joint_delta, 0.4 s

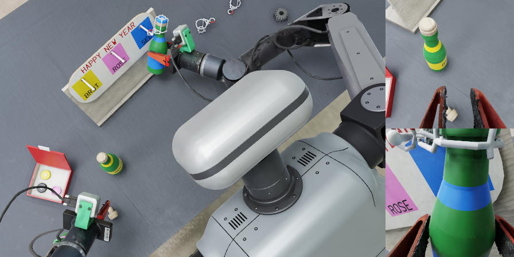R joints 2 139 -60 59 57 -59, 499 -99 128, 89 41 -21, 26 -82 -51, 52. L joints -16 83 -26 29 31 -8, 254 266 191, 40 -59 -70, -82 -57 0, 22. Camera 90 121 1064, 18 -15 -97, -64 -76 0

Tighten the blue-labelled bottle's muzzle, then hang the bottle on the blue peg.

R500507478495483514459
